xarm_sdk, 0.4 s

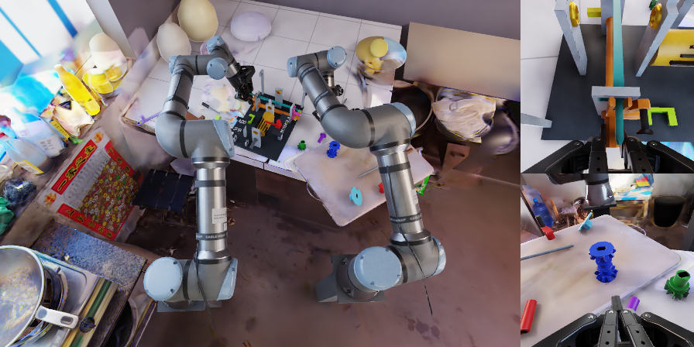R 611 -288 62, -82 -3 -58, 5 99 -12, 1. L 808 41 48, -21 -43 -88, -89 46 -1, 18. Camera -122 18 1068, 47 0 -89, -4 -100 -2
right.set_servo_cartesian([610.5, -288.3, 62.3, -168.6, -54.0, 167.9])
right.set_gripper_position(11)
left.set_servo_cartesian([808.0, 41.4, 47.7, -179.1, -28.5, -117.8])
left.set_gripper_position(176)

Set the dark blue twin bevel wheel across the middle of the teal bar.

right.set_servo_cartesian([594.2, -295.9, 63.1, -172.1, -64.1, 170.9])
right.set_gripper_position(15)
left.set_servo_cartesian([808.0, 41.3, 47.7, -179.1, -28.5, -117.8])
left.set_gripper_position(0)
